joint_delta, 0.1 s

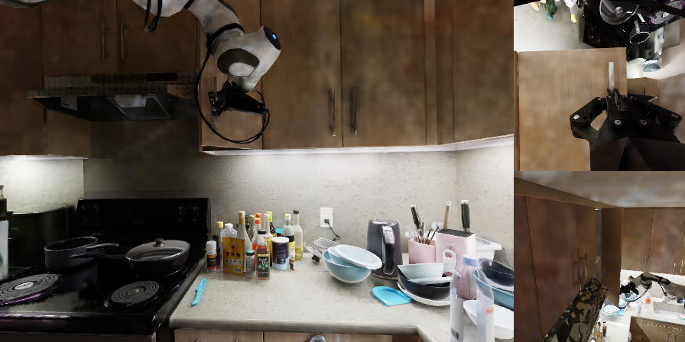R joints 3 7 -5 -86 69 117 -82, 718 158 707, 47 81 -36, -86 50 1, 12. Camera 11 -293 484, 92 38 0, 38 -92 -1

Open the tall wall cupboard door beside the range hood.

R438518462522532373446488
